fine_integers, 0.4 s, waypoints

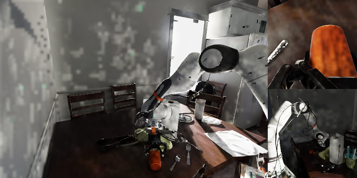R 485 -6 32, -31 46 -83, 82 58 2, 73. Camera 200 573 604, 59 -77 -23, -79 -61 1
48519,-568,3154,-11878,-23073,-3824,7264

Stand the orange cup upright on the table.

47133,782,5771,-15627,-24603,-2043,3293
